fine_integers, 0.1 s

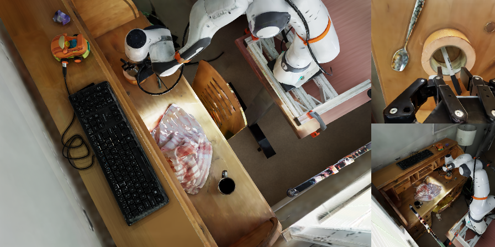R 639 -327 112, 3 -26 -97, 99 15 0, 36. Camera 759 337 1335, -15 -25 -96, -88 47 1
63878,-32749,11174,19185,22229,-2567,3620

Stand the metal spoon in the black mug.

59539,-28572,11167,20398,20143,-3234,3612
